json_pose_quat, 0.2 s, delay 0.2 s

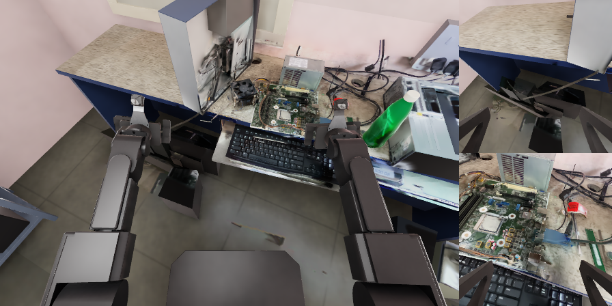R 608 -271 90, 83 -9 -55, -3 -99 12, 99. L 614 276 106, 86 10 -51, 2 -99 -16, 100. Base. Camera 217 25 603, 50 0 -87, 0 -100 0
{"right": {"position": [0.608, -0.271, 0.090], "rotation": [0.059, 0.879, 0.013, 0.473], "gripper": 0.099}, "left": {"position": [0.614, 0.276, 0.106], "rotation": [0.074, -0.867, 0.033, -0.491], "gripper": 0.100}, "base": [0.000, 0.000, 0.000]}

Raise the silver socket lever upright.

{"left": {"gripper": 0.099}, "base": [0.018, -0.009, 0.025]}
